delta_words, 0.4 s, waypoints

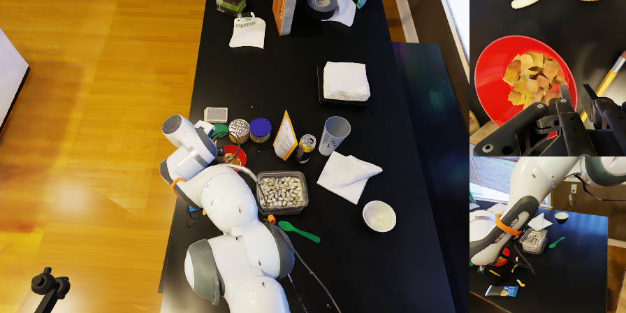R -74 1094 530, 33 94 8, -91 34 -25, 18. Camera 1138, 0 89 46, 100 0 0

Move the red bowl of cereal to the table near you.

R down 1 away 2 tipaway 0 close 18
